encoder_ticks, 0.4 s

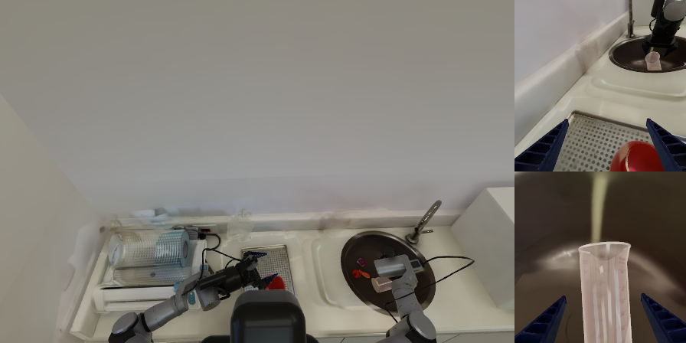R joints -32 -64 24 -60 -44 62 -8, 408 -632 -54, 22 -48 -85, -97 -21 -14, 84. L joints -36 53 -43 -122 52 23 93, 397 -49 147, 44 -86 -26, -90 -42 -12, 89. Camera -86 -21 1191, 69 1 -72, -2 -100 -3
1681,1319,2325,1367,1545,2748,1957,84,1639,2651,1561,656,2637,2311,3110,89

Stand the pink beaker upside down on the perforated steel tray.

1671,1356,2335,1426,1560,2704,1941,85,1639,2651,1562,656,2636,2310,3110,88
